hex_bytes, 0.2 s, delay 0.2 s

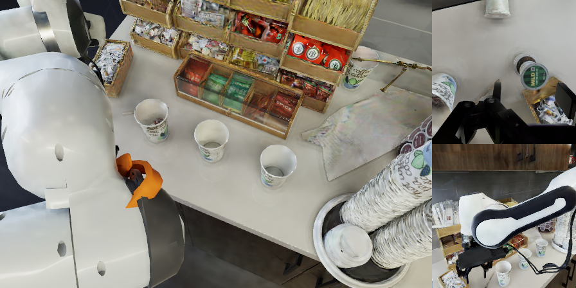R -330 668 518, -8 100 4, -80 -9 60, 65. Camera 848, 0 88 47, 100 0 0

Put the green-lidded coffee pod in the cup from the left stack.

7ED8467F983C7F77AC406
